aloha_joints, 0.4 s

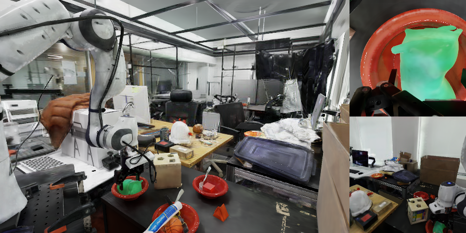R joints 18 47 0 -133 -14 180 -72, 412 167 57, -2 0 -100, -97 -23 2, 88. Camera 173 -567 551, 56 81 -20, 82 -57 -1
[0.317, 0.829, 0.007, -2.330, -0.239, 3.145, -1.258, 1.00]

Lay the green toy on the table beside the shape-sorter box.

[0.345, 0.857, -0.012, -2.306, -0.235, 3.160, -1.247, 1.00]
